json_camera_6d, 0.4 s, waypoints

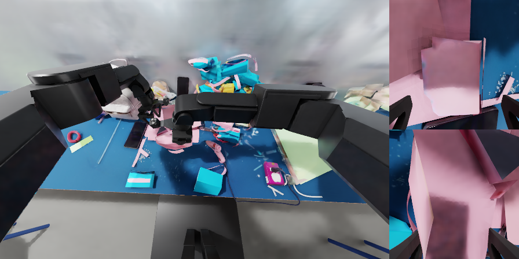R -57 27 492, -17 50 85, -6 -86 50, 63. L -199 -49 623, 20 80 57, -9 60 -80, 90. Base. Camera 602, 0 -50 -87
{"right": {"position": [-0.057, 0.027, 0.492], "rotation": [-0.983, -0.033, -0.182, -0.063, -0.863, 0.501], "gripper": 0.063}, "left": {"position": [-0.199, -0.049, 0.623], "rotation": [0.975, -0.108, -0.192, -0.091, 0.597, -0.797], "gripper": 0.090}, "base": [0.000, 0.000, 0.000]}

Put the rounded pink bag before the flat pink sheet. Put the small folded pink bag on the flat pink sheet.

{"right": {"position": [-0.090, 0.045, 0.500], "rotation": [-0.988, 0.002, -0.157, -0.082, -0.857, 0.508], "gripper": 0.060}, "left": {"position": [-0.234, -0.060, 0.594], "rotation": [0.971, -0.176, -0.162, -0.003, 0.668, -0.744], "gripper": 0.092}, "base": [0.000, 0.000, 0.002]}
